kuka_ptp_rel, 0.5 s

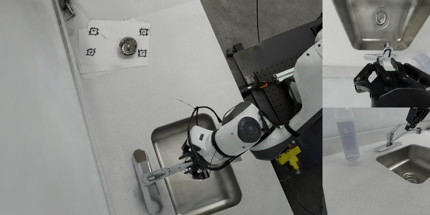R joints 12 8 -2 -125 -15 159 25, 645 116 144, 43 -1 -90, 4 100 1, 48. Camera 762 191 1193, -11 -27 -96, -93 38 0

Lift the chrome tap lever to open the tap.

PTP_REL {A1 0.75, A2 0.85, A3 -1.34, A4 0.52, A5 -3.84, A6 3.29, A7 3.31}
GRIP(48.2)
